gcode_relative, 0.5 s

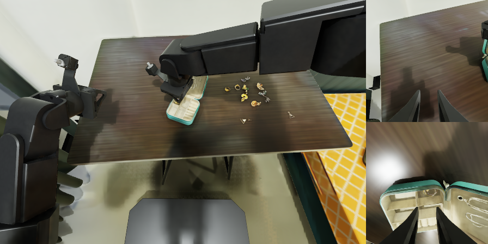R 567 39 52, 7 -5 -100, 88 -46 8, 24. L 518 266 126, 79 -21 -57, -26 -97 0, 24. Base. Camera 218 26 486, 50 0 -86, 1 -100 0

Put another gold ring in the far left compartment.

T1 G91 G1 X-31.4 Y-51.1 Z21.4 A1.3 B-1.4 C-15.5 S36.7
T2 G91 G1 X0.0 Y0.0 Z0.0 A0.0 B0.0 C0.0 S24.3
